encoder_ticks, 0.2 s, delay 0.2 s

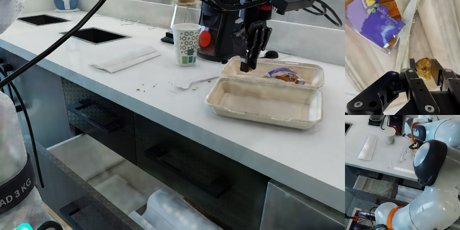R joints -51 33 54 -111 -32 128 -70, 611 -19 59, -1 2 -100, -100 5 1, 28. Camera -73 -385 309, 66 60 -46, 67 -74 0
1467,2422,2659,784,1689,3499,1255,28

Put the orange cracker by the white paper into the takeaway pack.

1495,2439,2631,792,1663,3515,1279,29
